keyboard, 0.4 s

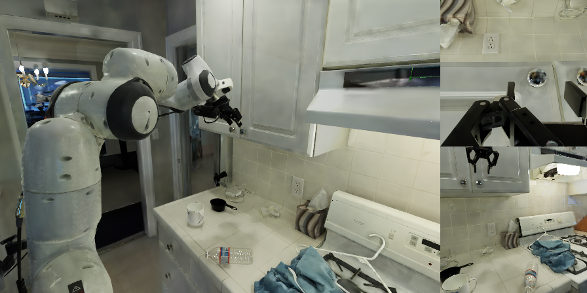R 67 155 987, 52 74 42, -63 0 78, 55. Camera 698, 0 26 97, 100 0 0

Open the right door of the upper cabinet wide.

> r1 w1 x1
